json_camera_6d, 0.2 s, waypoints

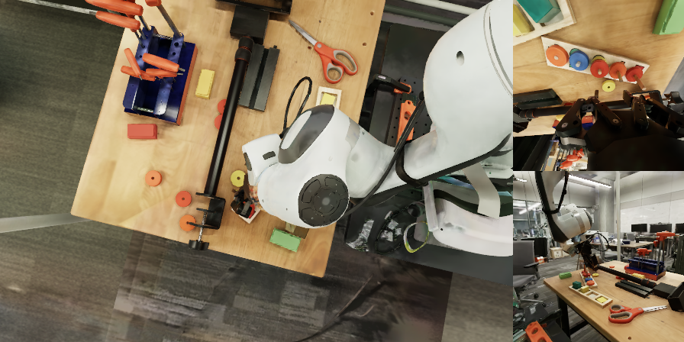R -27 18 762, -31 -5 95, -43 90 -9, 55. Camera 812, 0 -10 -100
{"arm": {"position": [-0.027, 0.018, 0.762], "rotation": [0.849, 0.433, 0.304, -0.427, 0.900, -0.088], "gripper": 0.055}}

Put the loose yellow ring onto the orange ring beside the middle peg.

{"arm": {"position": [-0.035, 0.018, 0.787], "rotation": [0.847, 0.440, 0.299, -0.433, 0.897, -0.094], "gripper": 0.054}}
